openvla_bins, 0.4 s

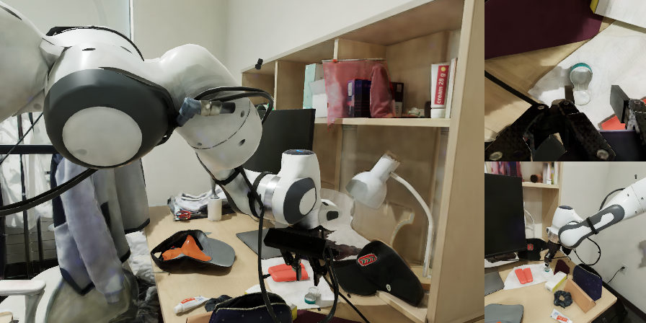R 170 302 753, 13 94 32, -85 -6 53, 42. Camera 472, 2 -99 -14

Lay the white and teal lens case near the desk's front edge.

136 128 129 128 127 128 124
